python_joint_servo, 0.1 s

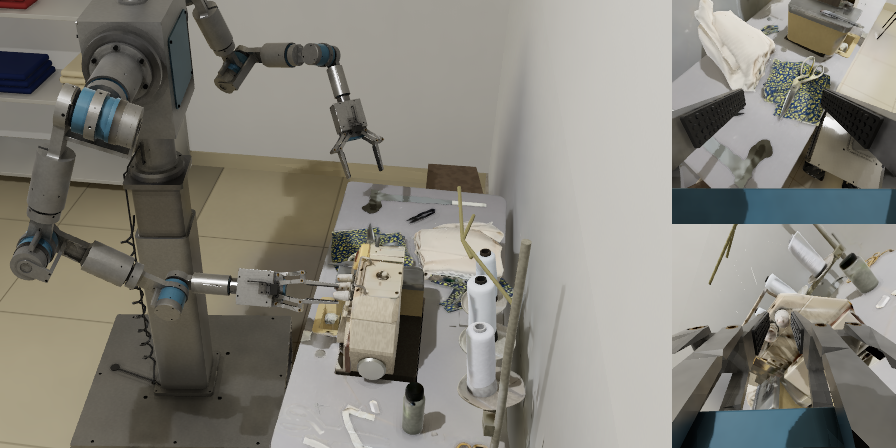R joints 70 -84 -91 -79 17 -32 42, 441 -354 183, 99 -10 0, -7 -62 -78, 29. L joints -106 -70 122 -102 -47 67 32, 524 177 171, 29 -61 -74, -91 -42 -1, 92. Torso joints 136. Base. Camera 469 -1747 1335, -1 82 -57, 100 1 0
right.servo_j([1.226, -1.472, -1.591, -1.371, 0.299, -0.550, 0.725])
right.gripper.move(0.029)
left.servo_j([-1.851, -1.214, 2.130, -1.780, -0.827, 1.176, 0.559])
left.gripper.move(0.092)
torso.move(0.136)
base.move(0.000, 0.000, 0.000)

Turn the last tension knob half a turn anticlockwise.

right.servo_j([1.244, -1.428, -1.656, -1.352, 0.431, -0.573, 0.998])
right.gripper.move(0.031)
left.gripper.move(0.093)
